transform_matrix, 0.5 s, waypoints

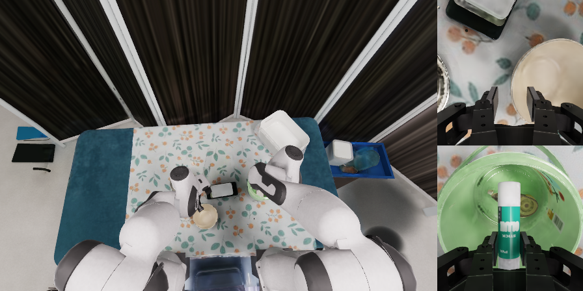R 343 -198 119, -9 20 -98, -93 -36 1, 23. L 264 105 77, -18 -12 -98, -82 -54 21, 32. Camera 70 15 1187, 41 -2 -91, -4 -100 0
right matrix: 0.346 -0.934 -0.085 0.343 -0.912 -0.356 0.202 -0.198 -0.219 0.008 -0.976 0.119; gripper: 0.023
left matrix: 0.549 -0.817 -0.179 0.264 -0.836 -0.536 -0.116 0.105 -0.002 0.213 -0.977 0.077; gripper: 0.032

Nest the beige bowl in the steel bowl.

right matrix: 0.355 -0.931 -0.080 0.342 -0.910 -0.364 0.198 -0.197 -0.214 0.003 -0.977 0.068; gripper: 0.000
left matrix: 0.557 -0.812 -0.176 0.266 -0.831 -0.544 -0.119 0.100 0.001 0.212 -0.977 0.064; gripper: 0.013
